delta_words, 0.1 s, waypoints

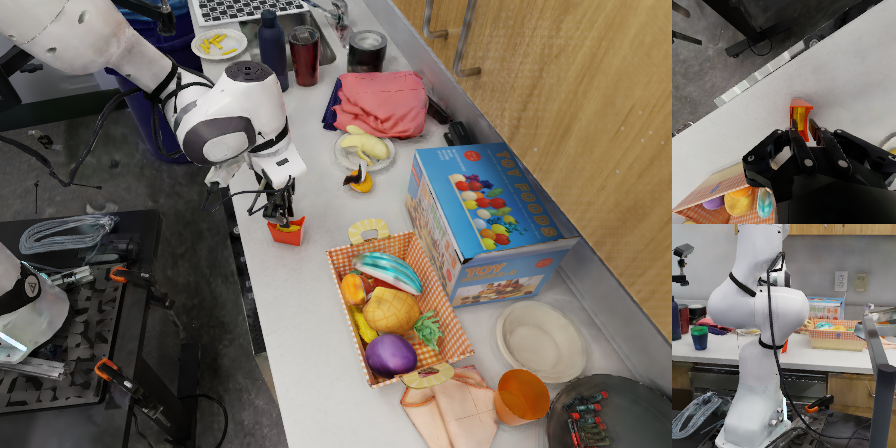R -105 727 594, 8 100 -1, 22 0 98, 27. Camera 800, 0 78 62, 100 0 0

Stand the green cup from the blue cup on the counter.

R left 7 up 41 away 20 tipaway 0 close 1
